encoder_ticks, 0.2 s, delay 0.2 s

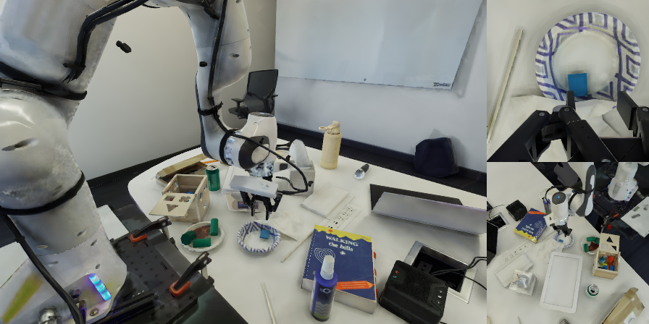R joints -13 33 5 -135 -14 169 -17, 482 -40 115, -1 1 -100, -36 93 1, 47. Camera -3 -463 626, 63 64 -44, 71 -71 -3
1906,2427,2103,507,1890,3966,1857,47

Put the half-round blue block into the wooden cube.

1902,2457,2098,538,1886,3965,1852,47
